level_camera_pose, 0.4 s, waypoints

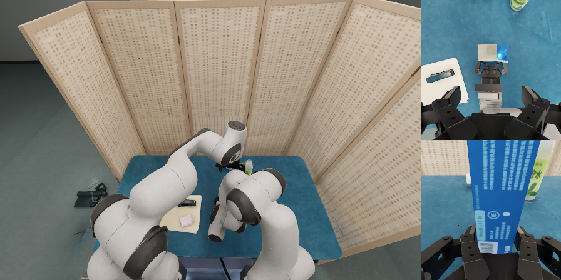R 88 1097 531, 25 39 88, 97 -8 -24, 45. L 86 779 504, -2 100 0, 97 2 -26, 85. Camera 1144, -1 73 69, 100 2 0
R522774383525539588597492476045 L522695376498600500597502474085

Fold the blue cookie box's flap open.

R522775383527539588596490475085 L521696373500600500597500475085
